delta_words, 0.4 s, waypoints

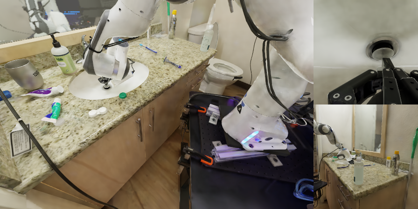R -304 489 656, -47 84 27, -56 -5 -82, 0. Camera 369, 3 71 70, 100 -4 0

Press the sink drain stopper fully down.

R left 4 down 17 away 4 cw 1 open 1
